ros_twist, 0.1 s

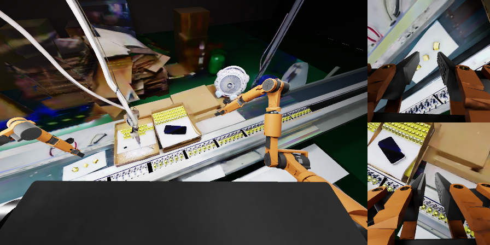R 584 -219 339, 32 38 -87, 76 -65 0, 18. L 361 619 216, 7 -1 -100, -32 -95 -1, 34. Base. Camera 55 -2 921, 61 0 -79, 0 -100 1

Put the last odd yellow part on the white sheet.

right_twist: {linear: {x: 0.000, y: 0.000, z: 0.000}, angular: {x: 0.00, y: 0.00, z: 0.00}}
right_gripper: {position: 0.019}
left_twist: {linear: {x: 0.000, y: 0.000, z: 0.000}, angular: {x: 0.00, y: 0.00, z: 0.00}}
left_gripper: {position: 0.036}
cmd_vel: {linear: {x: 0.000, y: 0.000}, angular: {z: 0.00}}
